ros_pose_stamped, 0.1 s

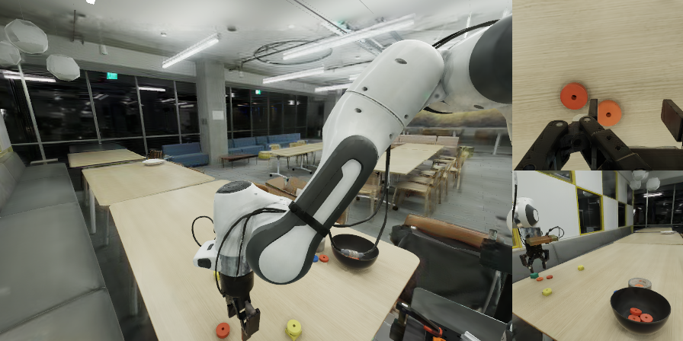R 474 324 77, 1 -1 -100, -98 17 -1, 61. Camera 168 558 547, 70 -68 -24, -70 -72 -1
pose: {position: {x: 0.4735, y: 0.3238, z: 0.0770}, orientation: {x: -0.643, y: 0.766, z: -0.007, w: 0.001}}
gripper: {position: 0.0605}

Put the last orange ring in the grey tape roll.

pose: {position: {x: 0.4966, y: 0.3611, z: 0.0388}, orientation: {x: -0.759, y: 0.652, z: -0.002, w: 0.000}}
gripper: {position: 0.0602}
